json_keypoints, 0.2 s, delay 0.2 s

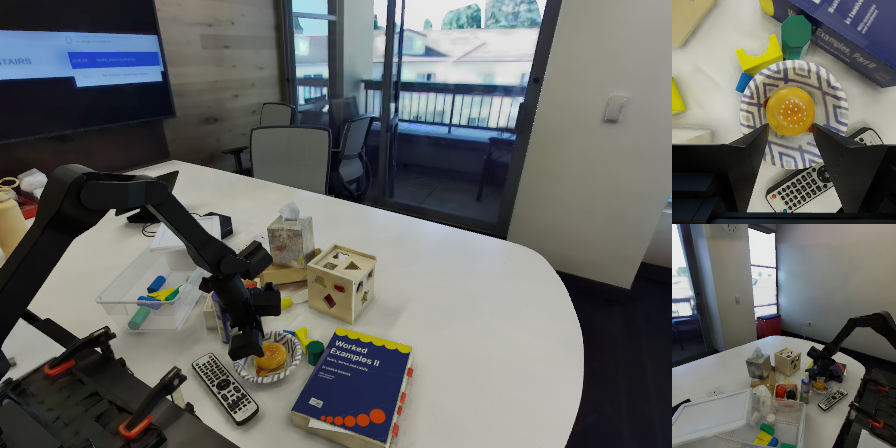R 421 -94 64, 17 -22 -96, -78 -62 0, 51. Camera -10 -533 640, 79 44 -43, 48 -87 -1
{"arm": {"points": [400.4, -67.8, 179.3, 448.9, -71.9, 64.1, 393.6, -116.1, 64.1]}}

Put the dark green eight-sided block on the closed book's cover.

{"arm": {"points": [435.4, -93.1, 188.6, 483.1, -101.1, 73.0, 419.6, -135.3, 71.6]}}
